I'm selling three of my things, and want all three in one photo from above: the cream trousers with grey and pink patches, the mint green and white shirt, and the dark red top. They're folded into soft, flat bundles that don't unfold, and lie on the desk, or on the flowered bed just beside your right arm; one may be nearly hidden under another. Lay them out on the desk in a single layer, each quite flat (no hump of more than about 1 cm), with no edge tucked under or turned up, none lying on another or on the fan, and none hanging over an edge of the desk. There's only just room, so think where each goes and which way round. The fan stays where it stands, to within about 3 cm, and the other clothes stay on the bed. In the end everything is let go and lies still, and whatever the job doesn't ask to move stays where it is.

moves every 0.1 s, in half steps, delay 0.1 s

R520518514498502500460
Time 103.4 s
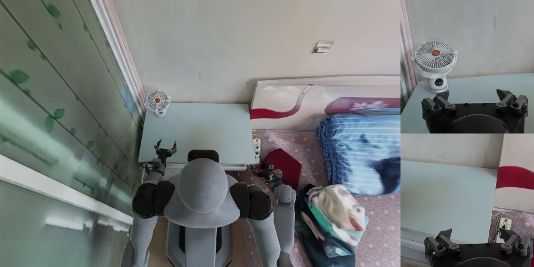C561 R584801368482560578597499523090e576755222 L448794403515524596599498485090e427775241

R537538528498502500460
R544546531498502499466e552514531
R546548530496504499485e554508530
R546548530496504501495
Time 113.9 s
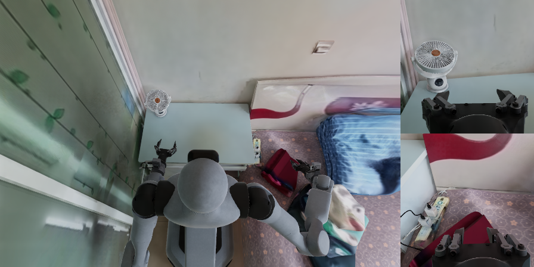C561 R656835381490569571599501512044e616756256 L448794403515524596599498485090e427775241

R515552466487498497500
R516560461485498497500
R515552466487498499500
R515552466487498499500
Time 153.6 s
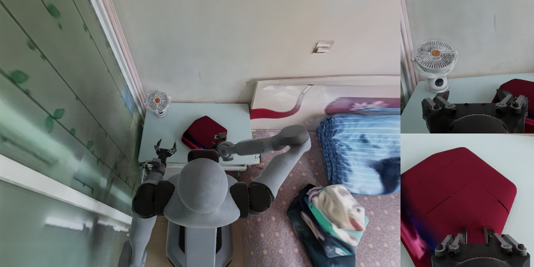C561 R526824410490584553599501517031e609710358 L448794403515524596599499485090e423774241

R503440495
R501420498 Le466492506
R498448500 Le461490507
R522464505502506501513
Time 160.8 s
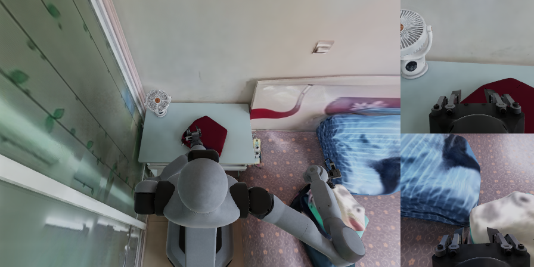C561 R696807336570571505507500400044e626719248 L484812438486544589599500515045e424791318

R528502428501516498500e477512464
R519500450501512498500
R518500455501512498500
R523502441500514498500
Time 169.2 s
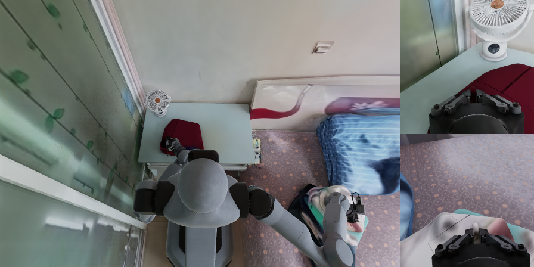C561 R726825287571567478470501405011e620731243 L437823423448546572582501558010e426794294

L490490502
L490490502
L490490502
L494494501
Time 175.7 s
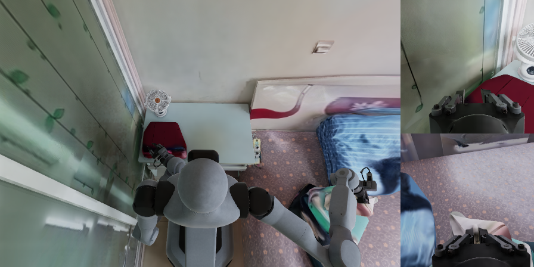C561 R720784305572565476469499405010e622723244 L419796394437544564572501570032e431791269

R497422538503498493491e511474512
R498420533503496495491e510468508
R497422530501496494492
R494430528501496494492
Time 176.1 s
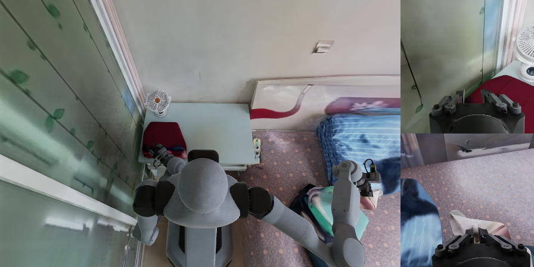C561 R718769311574564477470500405010e624718245 L419795394437544564572501570032e431791269

R494446526501496496492
R491460525501494496492e502472501
R488468526501492496492e501464498
R489470523501492496492
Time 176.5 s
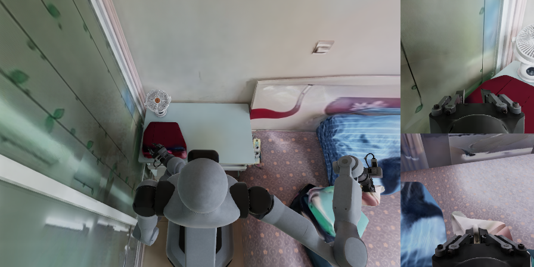C561 R716763314575563479473499404010e624716246 L419795394437544564572501570032e431791269

R492474520503494495492
R493478516501496496492
R495480514e500470500
R497480513501496496492e500464500
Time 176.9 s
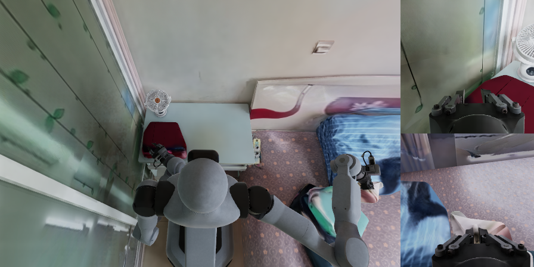C561 R713761317576562481477500403010e624713245 L419795394437544564572501570032e431791269

R497480515501494496492
R497482513
R497482513
R500484510
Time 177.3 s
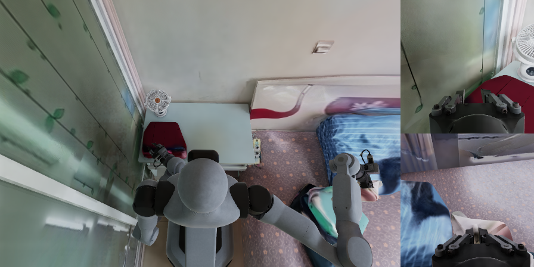C561 R712759318577562483479500402010e624709245 L419795394437544564572501570032e431791269

R502488510e500490500
R501488506e500490498
R504488507
R504488507
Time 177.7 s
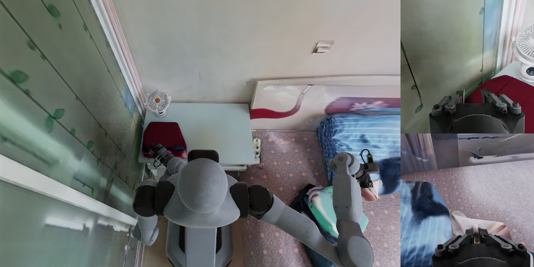C561 R712759319577562483479499402010e624708245 L419795394437544564572501570032e431791269

R504490507
R503492505
R503494503
R500496502
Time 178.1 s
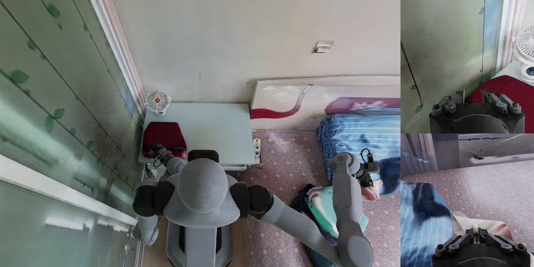C561 R712758319577561484479500402010e624708246 L419795394437544564572501570032e431791269

hold
hold
hold
hold
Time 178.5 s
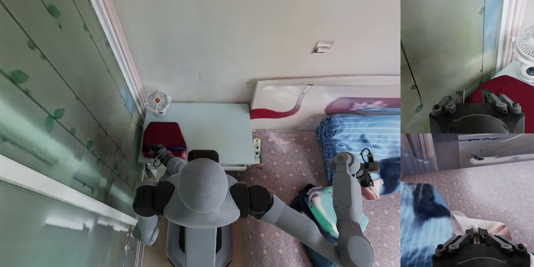C561 R712758319578561484479500402010e625708246 L419795394437544564572501570032e431791269

hold
hold
hold
hold
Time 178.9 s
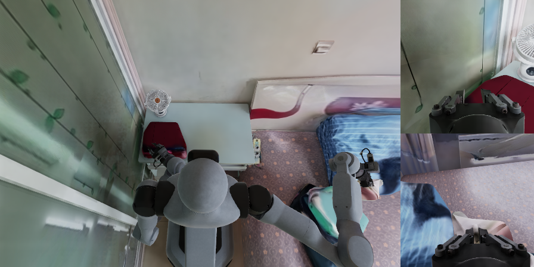C561 R712757319578561484479500402010e625708246 L419795394437544564572501570032e431791269

hold
hold
hold
hold
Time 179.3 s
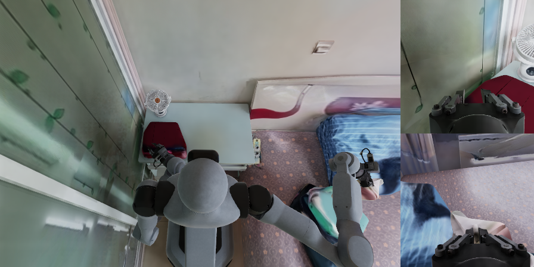C561 R712757319578561484479500402010e625708246 L419795394437544564572501570032e431791269

hold
hold
hold
hold
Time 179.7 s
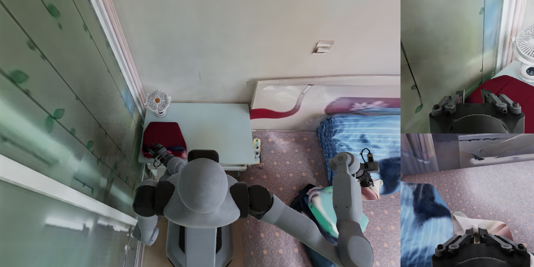C561 R712757319578561484479500402010e625708246 L419795394437544564572501570032e431791269

hold
hold
hold
hold
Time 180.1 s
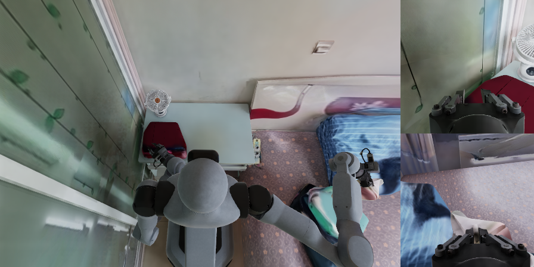C561 R712757319578561484479500402010e625708246 L419795394437544564572501570032e431791269

hold
hold
hold
hold
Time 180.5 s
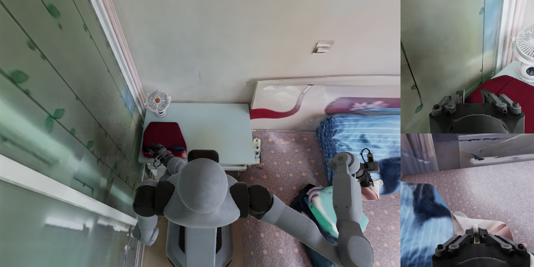C561 R712757319578561484479500402010e625708246 L419795394437544564572501570032e431791269

hold
hold
hold
hold
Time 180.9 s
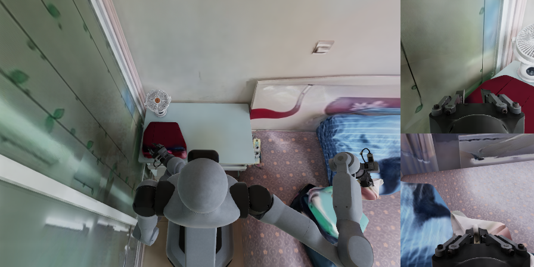C561 R712757319578561484479500402010e625708246 L419795394437544564572501570032e431791269

hold
hold
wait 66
R483500525500492500492
R466500549500484500492
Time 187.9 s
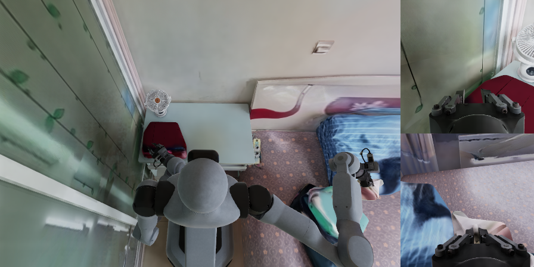C561 R711757321578561485480500402010e625708246 L419795394437544564572501570032e431791269

R460500559500482500492
R458500559500484500492
R457500561500482500492
R460500557500484500492
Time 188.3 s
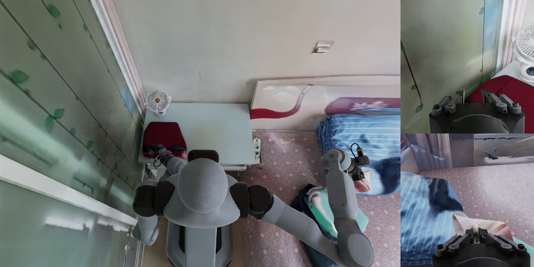C561 R702758333579561495493500400010e626708248 L419795394437544564572501570032e431791269

R460500557500484500492
R458500559500482500492
R459500555500484500492
R460500557500484500492
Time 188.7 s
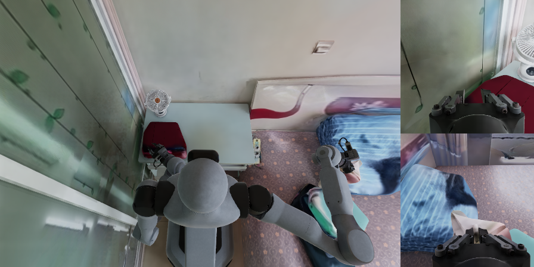C561 R694758344579561504504501400010e628708251 L419795394437544564572501570032e431791269

R458500559500482498492
R460500557500484498492
R458502557500484500492
R456502558500484500492
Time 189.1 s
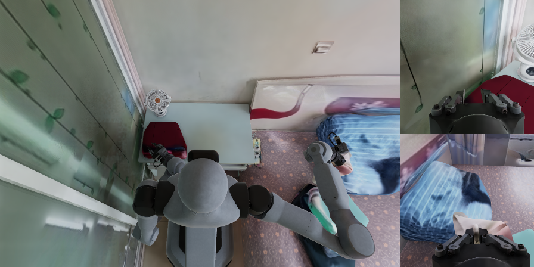C561 R686758356578561513516500401010e630708256 L419795394437544564572501570032e431791269

R459502555500484500492
R457502555500484500492
R456502556500482500492
R455502554500482500492
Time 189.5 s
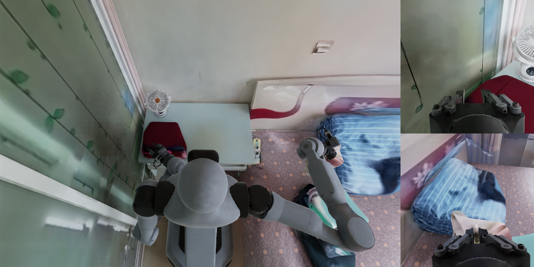C561 R678758366577561521526501403010e632709260 L419795394437544564572501570032e431791269

R454502550500484500492
R450504551500484500492
R450504549500482500492
R447502547500482500492
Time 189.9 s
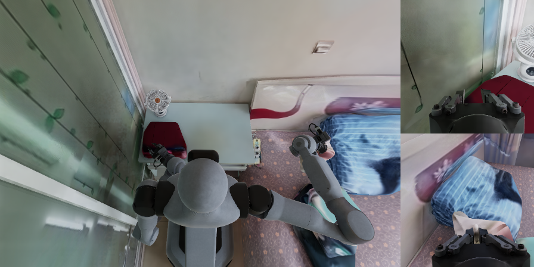C561 R667758378573560531538501408010e634709267 L419795394437544564572501570032e431791269

R445502546498480500492
R443502546498480500492
R442502542500482500492
R438502543500480500492
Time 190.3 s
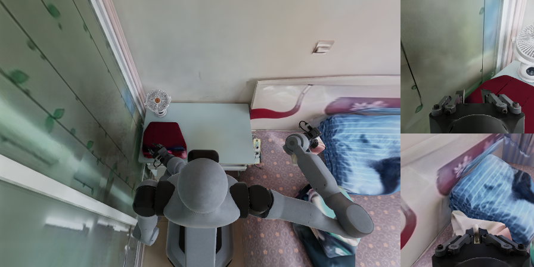C561 R656759387569561540550500413010e636709272 L419795394437544564572501570032e431791269

R438502543500480500492
R438502541500480500492
R437502539500480500492
R437502539500480500492
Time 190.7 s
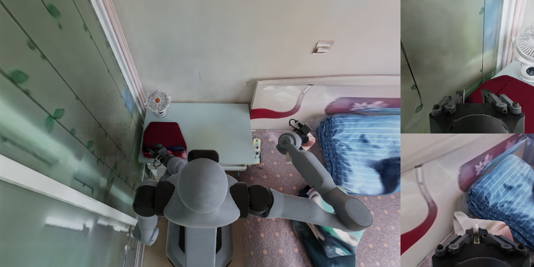C561 R645759395563561548560501420010e637709276 L419795394437544564572501570032e431791269

R462502523500488500492
R462504523500488500492
R448504533498484500492
R435504540498480500492
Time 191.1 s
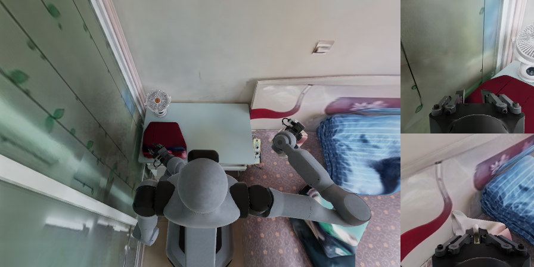C561 R634759402557561556570500428010e638709282 L419795394437544564572501570032e431791269

R462502523500490500492
R462500521500490500492
R445502529500484500492
R432502534500480500492
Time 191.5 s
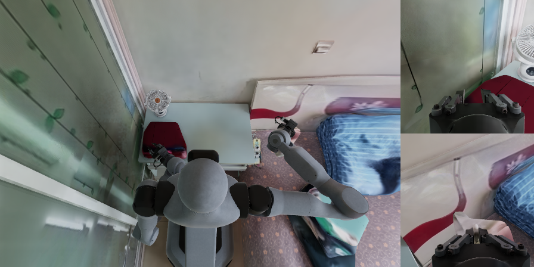C561 R626760407552561560575501434010e638709287 L419795394437544564572501570032e431791269

R433502530500480500492
R433502528500480500492
R433504528500480500492
R430504527500480500492
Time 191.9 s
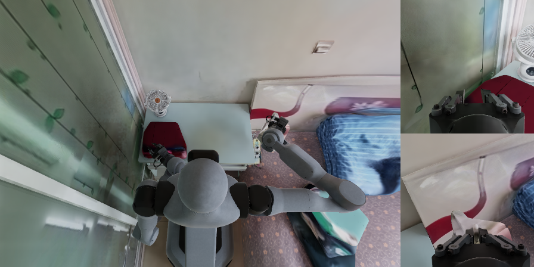C561 R610760414542561568585501447010e638710295 L419795394437544564572501570032e431791269

R429504523500480500492
R429504521500480500492
R428504519498480500492
R428504517498478500492
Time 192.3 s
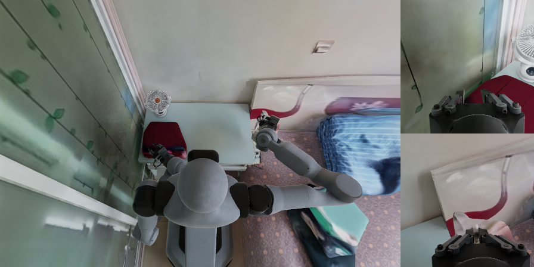C561 R596760419532561573591501459010e638710301 L419795394437544564572501570032e431791269

R428502517500478500492
R459500510500488500492e497488521
R457502508500488500492e496486526
R442500514500484500492
